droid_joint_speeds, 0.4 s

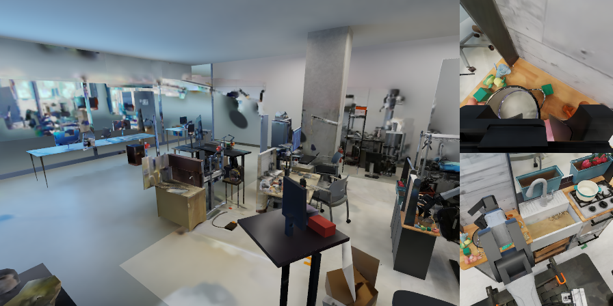R joints 3 155 114 -15 -19 -25, 577 72 223, 49 36 -79, 57 -82 -2, 58. Camera 1027 2990 1475, 56 -79 -25, -81 -58 0

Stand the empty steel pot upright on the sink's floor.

[0.01, 0.09, 0.08, 0.02, 0.01, 0.00, 0.46]
